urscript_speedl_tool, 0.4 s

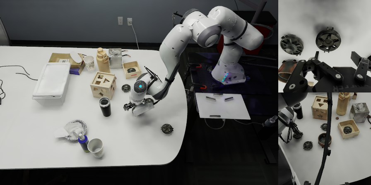R -40 1084 766, -14 95 28, -87 2 -49, 86. Camera 1140, 0 77 64, 100 0 0

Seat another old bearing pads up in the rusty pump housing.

speedl(in_tool([0.014, 0.001, -0.007, 0.00, 0.67, 0.01]), a=5)
rq_move(33)
